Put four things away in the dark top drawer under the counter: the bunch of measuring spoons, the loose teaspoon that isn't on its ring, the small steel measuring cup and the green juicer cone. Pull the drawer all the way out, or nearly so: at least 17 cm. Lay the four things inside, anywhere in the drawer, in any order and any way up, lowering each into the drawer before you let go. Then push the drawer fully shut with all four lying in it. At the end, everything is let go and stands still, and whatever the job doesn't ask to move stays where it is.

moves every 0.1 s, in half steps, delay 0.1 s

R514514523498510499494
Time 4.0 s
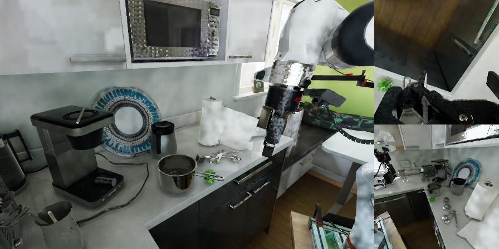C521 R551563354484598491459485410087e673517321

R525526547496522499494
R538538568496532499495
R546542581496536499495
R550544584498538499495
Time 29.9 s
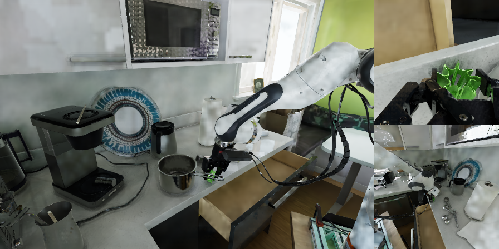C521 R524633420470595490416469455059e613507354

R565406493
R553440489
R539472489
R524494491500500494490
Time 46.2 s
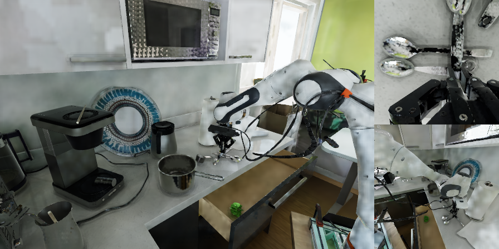C521 R551636484500600500416500554014e603524385

hold
R503454497
R507410492
R514370481
R523346467
R529338459
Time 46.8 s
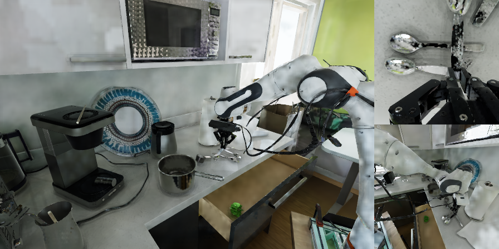C521 R551626484500600501416499554014e605521382

R533342454
R529382461
R522418469
R515460479
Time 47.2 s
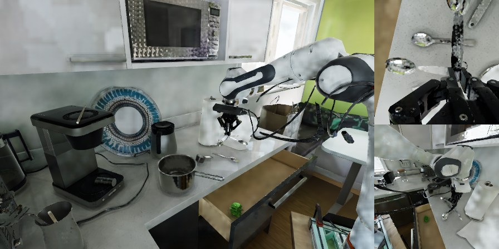C521 R554604479499600502416498554014e610514373

R510488486
R507500492
R507500492
R506500494
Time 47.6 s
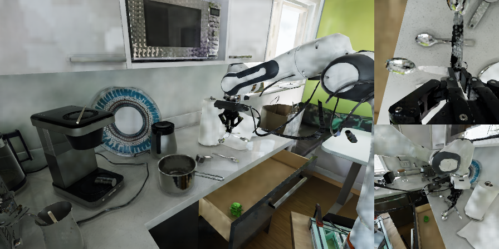C521 R555601478499600501416498554014e611513371

R506500494
R506498495
R502498499
hold
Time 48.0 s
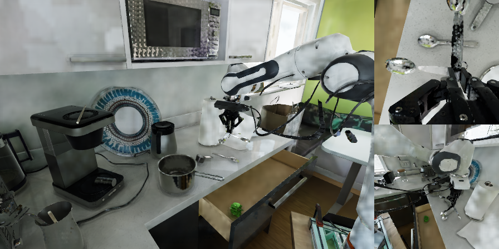C521 R556601477500600500416500554014e611513371

R501496502
R501496502
R501496504
R501496504
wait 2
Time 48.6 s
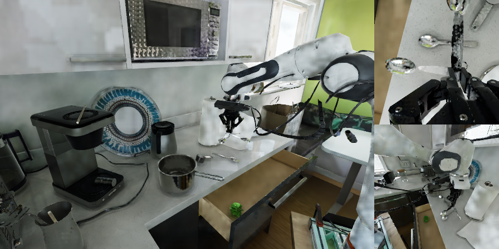C521 R556601477500600500416500554014e611513371

hold
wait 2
R531502501503502503490
R561502500506504506490
R585502496510506509490
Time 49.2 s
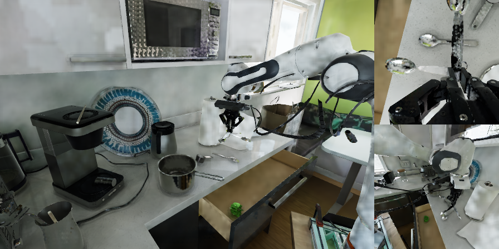C521 R557601478500600500416500555014e612512371

R600502489513506512490
R603500479514506515490
R599500471514506517490
R595500468514506517490
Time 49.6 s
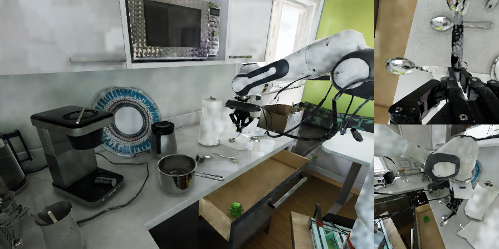C521 R574601480497600505418495558014e617509366

R593500470513506519490
R590502471515506519490
R590502471515508519490
R590502471515508519490
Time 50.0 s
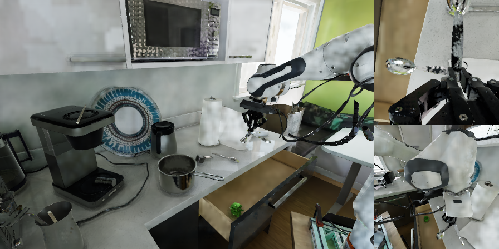C521 R589600479492599511421487560014e624506359

R590502473516508517490
R589504475516506517490
R589506475516506517490
R589506477518508518490
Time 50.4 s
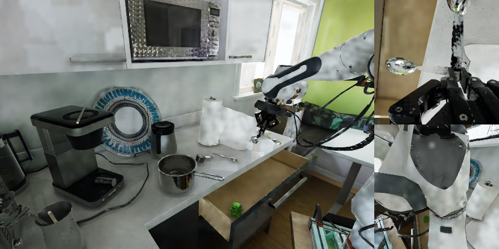C521 R602601478488598516423481561014e628505353

R582524477518508518490
R576542477516508515490
R570556477514506515490
R548574481511504512490
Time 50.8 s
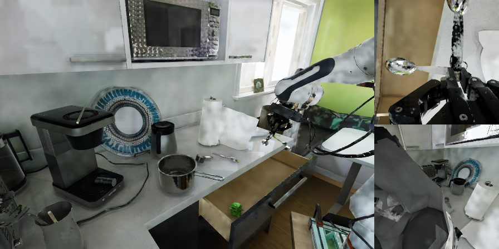C521 R617605477482596522427472562014e632504349

R530586484510504509490
R518594489507504504490
R508602494506504502490
R505606497506502502490
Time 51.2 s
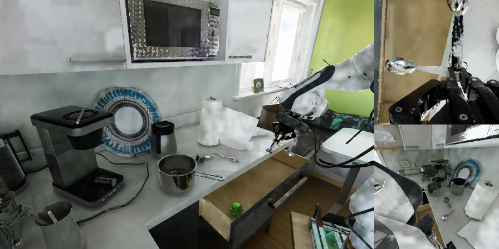C521 R621615475479595524428468562014e632504352

R502606499506502502490
R504606499
R506606500504504499490
R509606499504504499490
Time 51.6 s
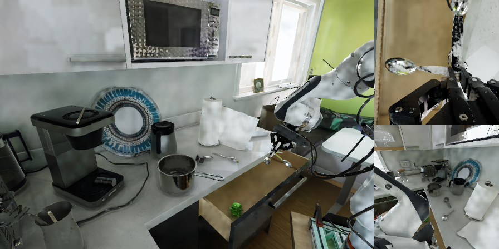C521 R620632475477594524428467561014e628507362

R507606496505504497490
R507606496505504497490
R506604495503504497490
R496582484503488490490
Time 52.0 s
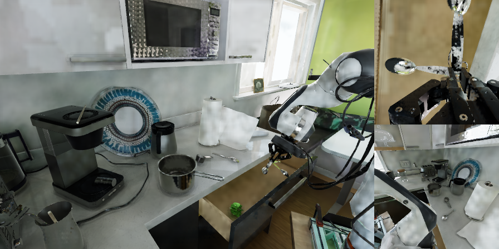C521 R619647474477594525428466561014e623510371

R490560478505474485490
R480538469506464481490
R472524462506458481490
R464524447506456479490
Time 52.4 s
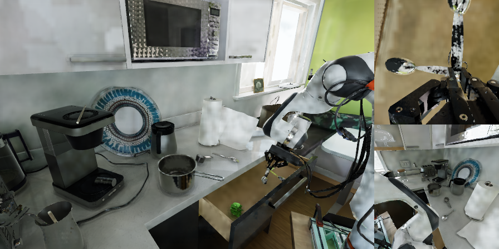C521 R614655471479595521417471547014e619513376

R457528435506458479490
R458542431506466481490
R465550435505474485490
R479550446503482489490
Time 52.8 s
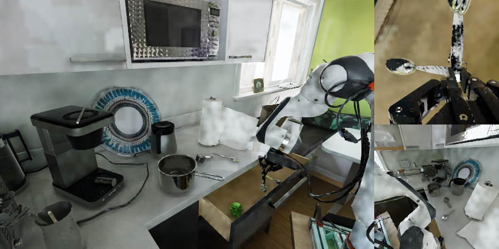C521 R604661464482597518407477528014e616514376

R491546455503488490490
R500536466504494493490
R504532478506498494490
R512528483506500495490
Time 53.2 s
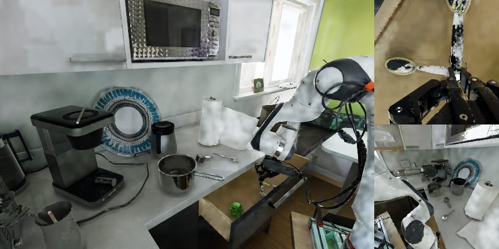C521 R600667459483597517404480521014e614515378

R519526487504502495490
R521524492503504497490
R522522496505506497490
R520520498505506497490
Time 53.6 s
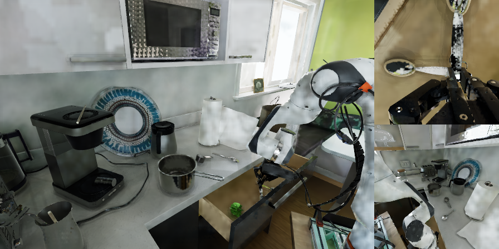C521 R599670457483597516404480521014e613517380

R519522499505506497490
R519518499503504497490
R519512499504504495490
R519506499504504495490
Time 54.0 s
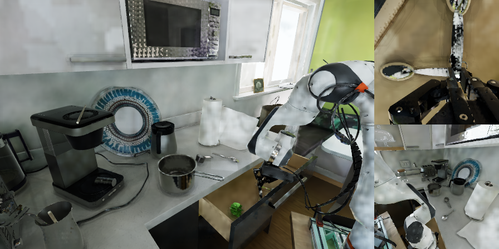C521 R599673457483597516404480521014e613518382

R519502499506506495490
R520502498506506495490
R520502498505506497490
R518502495
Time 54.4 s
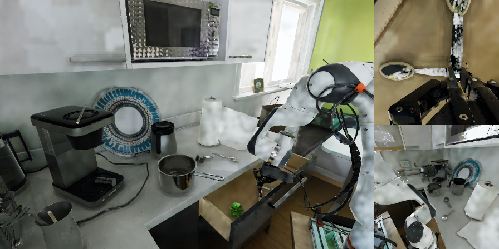C521 R600673458484597518404480521014e613519383

R514500494
R511500493
R505498491
R500498492
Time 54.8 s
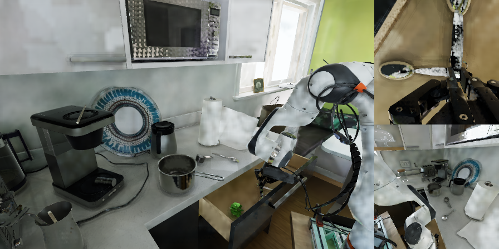C521 R602674458485597519405480523014e614519384

R500498494
R500498494
R500498494
R500498494
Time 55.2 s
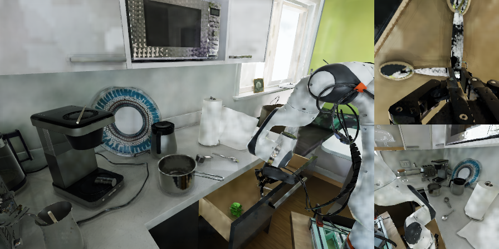C521 R602674458485597519405481523014e614519384

R499498496
hold
R496498499
R496498501
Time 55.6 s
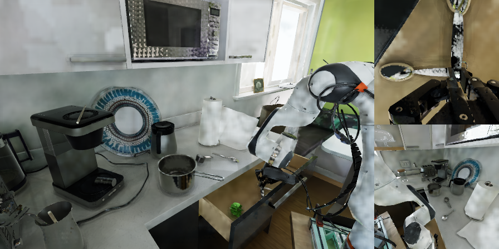C521 R602674457485597519404481523014e614519383

R495498503
R497498503
R497498503
R497498503
R497498503
R497498503500500500518
R497498503500500500518
R498498501500500500518
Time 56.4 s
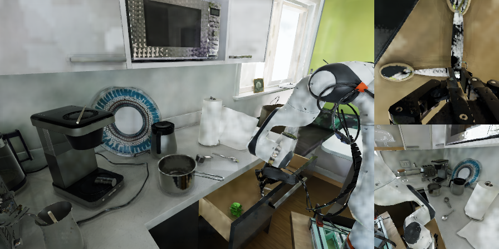C521 R602673457485597519404481523017e614519383

R498500501500500500510
hold
hold
hold
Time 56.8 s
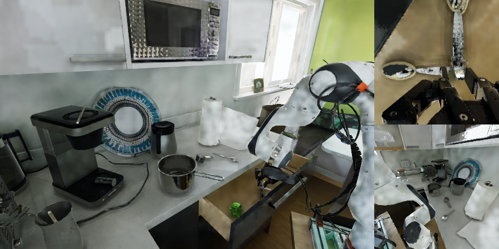C521 R601673457485597519404481522032e614518382

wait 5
R502456501
R502412501
R499370498
R496344486
R493336475
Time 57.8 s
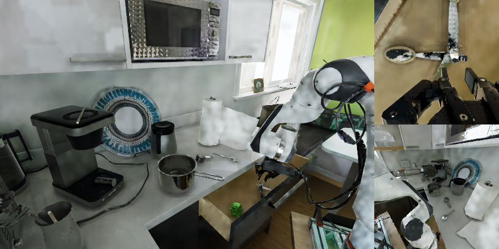C521 R602663460487597519404482522032e615514375

R495336469
R481344473
R465350479
R459388483500484500500
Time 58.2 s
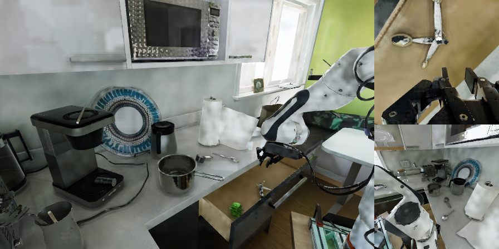C521 R600640460486597519404481522032e625506358

R461424490501468496500
R463456499502456492500
R464472508503446490500
R460482513503442490500
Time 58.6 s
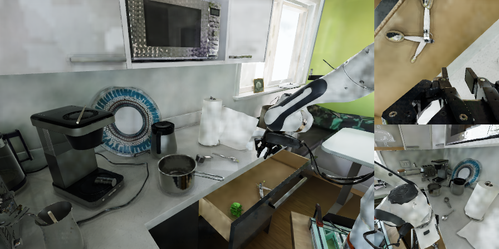C521 R594627457483597517402481509032e631504348

R459482517505440491500
R456486520505440491500
R451490523503440490500
R447496524503442490500
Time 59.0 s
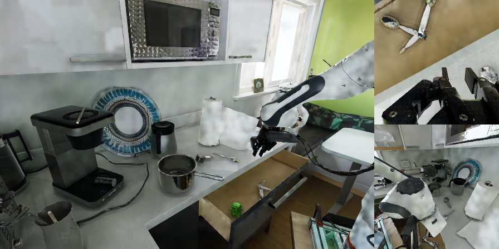C521 R588624456482597513403485481032e630504349

R442498526503442490500
R440502526503442490500
R437502527502440492500
R437502527502440492500
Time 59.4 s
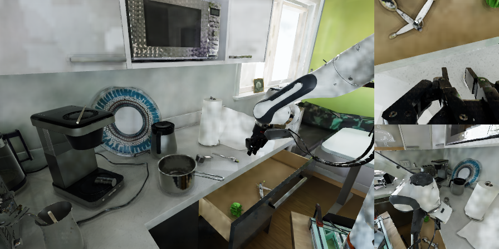C521 R581624457483598510412490454032e627504352

R436502526502440492500
R434502526504440493500
R432502525504442495500
R432502525502442494505
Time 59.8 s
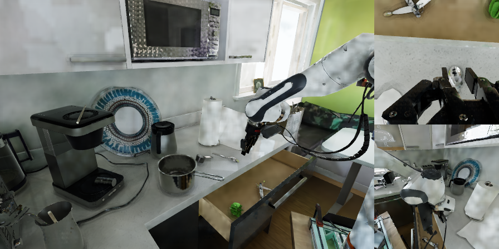C521 R572623459485599506431494428032e622506356

R432502525502442494505
R432500525502440494500
R432502525502440494500
R432502525502440494500
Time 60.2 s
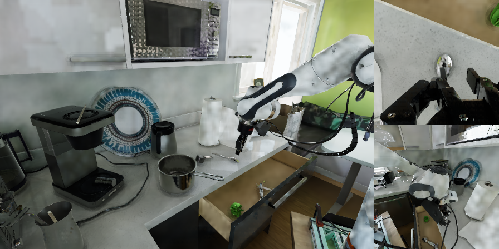C521 R565623460487599504450497413037e618507359

R432502525502440494500
R431504527502440492500
R431504527502440492500
R433504528502440492500
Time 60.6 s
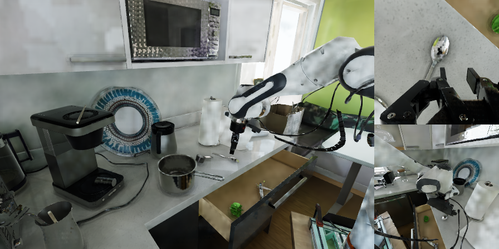C521 R556622461489599501477498403037e614509363

R435504528505440491500
R437504529505440491500
R437504527505440491500
R437506527503440490500
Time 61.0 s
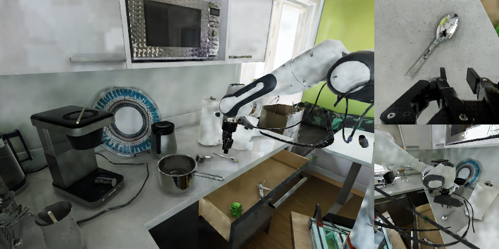C521 R547622462492600499508500400037e608512367

R437508527503440490500
R432514530505440491500
R432516530505446491500
R439518528504454493500
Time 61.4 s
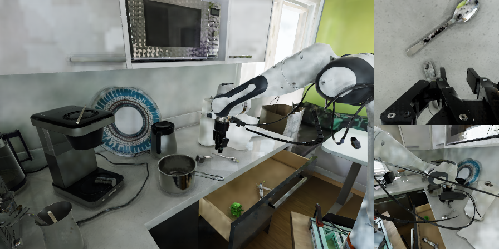C521 R538623463496600499535500406037e603515370

R446518525502462494500
R454516526502468494500
R461514524502474494500
R466512523503478497500
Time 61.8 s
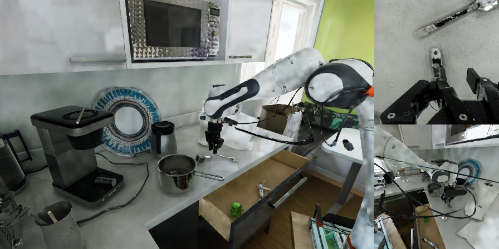C521 R533624464498600499547500412037e600518373

R469512520503480497500
R469510518503480497500
R469510518501480496500
R472510517501482498500
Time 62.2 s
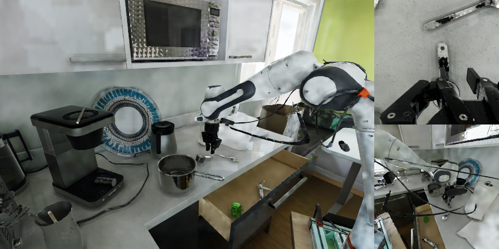C521 R530625465499600499554500416037e597519375

R476510516501486498500
R483508516502490499500
R485506514502492499500
R488506513502492499500
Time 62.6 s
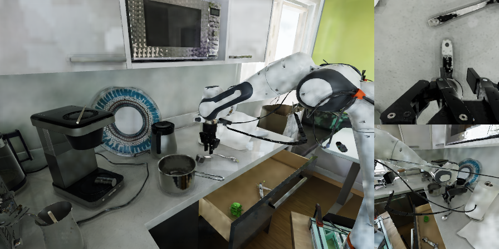C521 R528626466500600499557500418037e596521376

R488504513502492499500
R488506511502492499500
R491506510
R493504508
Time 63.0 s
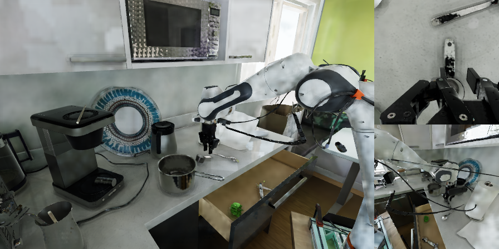C521 R527626466500600500559500419037e596521376

R498502508
R501500504
hold
hold
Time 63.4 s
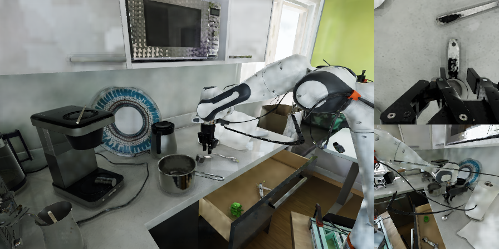C521 R526627468500600501560500420037e595522377

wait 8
R503516497
R501528496
R501540496
R501544498500498500500
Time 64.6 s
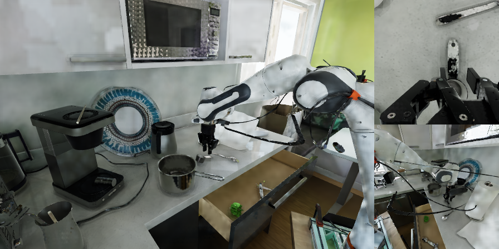C521 R526628467501600500560499420037e595522377

R498542501
R495538503
R495530503
R497528503
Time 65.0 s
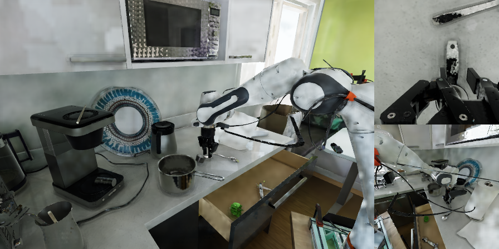C521 R527632467502600499560498420037e594524378

R496528505
R496530505
R496524505
R497520503
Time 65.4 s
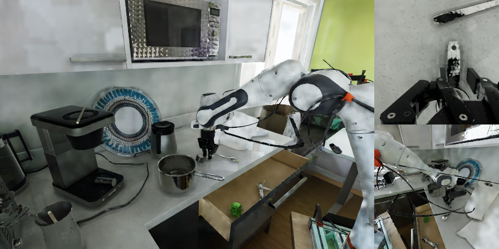C521 R527635467502600499560498420037e593524379

R497514503
R497510503
R497510503
R497510503
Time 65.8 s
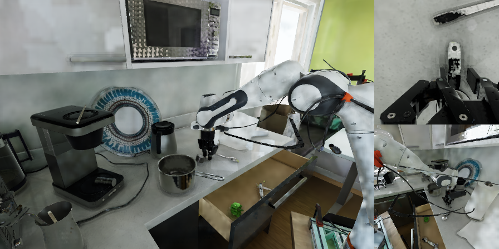C521 R527636467502600499561498420037e593525379

R498510501
R500506500
R500504500
hold
